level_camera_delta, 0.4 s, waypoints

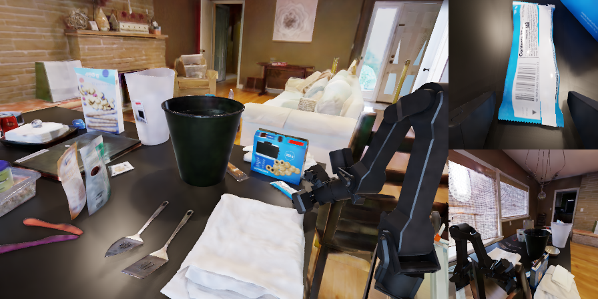R 271 462 673, -41 66 63, 83 0 55, 58. Camera 476, 2 41 91, 100 -4 0

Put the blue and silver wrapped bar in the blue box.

R500501500511499508473
